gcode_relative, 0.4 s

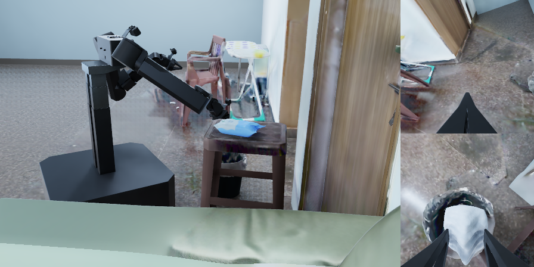R 665 -149 442, 59 5 -80, 14 -99 4, 43. L 587 273 700, 92 -13 -38, -29 -87 -39, 0. Base. Camera -387 -1828 1105, 44 83 -34, 88 -47 0

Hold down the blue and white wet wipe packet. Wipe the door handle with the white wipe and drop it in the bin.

T1 G91 G1 X13.6 Y26.0 Z-104.7 A1.9 B4.8 C0.0 S0.0
